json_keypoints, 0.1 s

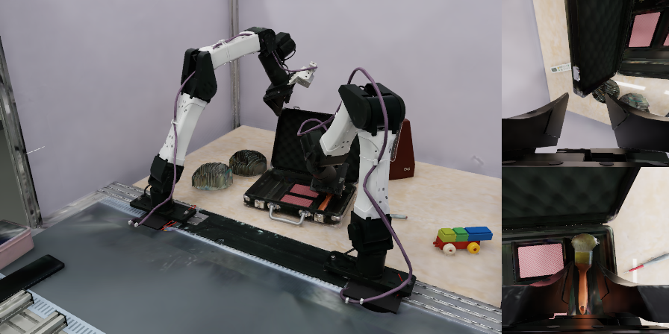R 307 -104 36, 79 -5 -61, -1 -100 6, 47. L 432 123 245, 30 -39 -87, -95 -8 -30, 75. Camera -836 -459 670, 79 44 -42, 49 -87 0
{"right": {"points": [212.9, -97.9, 109.5, 308.0, -70.3, 33.9, 307.0, -137.2, 37.9]}, "left": {"points": [395.2, 170.0, 349.8, 386.3, 119.5, 231.3, 476.8, 126.7, 259.6]}}

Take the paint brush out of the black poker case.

{"right": {"points": [218.2, -93.1, 102.8, 314.7, -68.9, 27.8, 312.5, -135.7, 33.4]}, "left": {"points": [395.2, 170.0, 349.8, 386.2, 119.5, 231.3, 476.9, 126.8, 259.7]}}
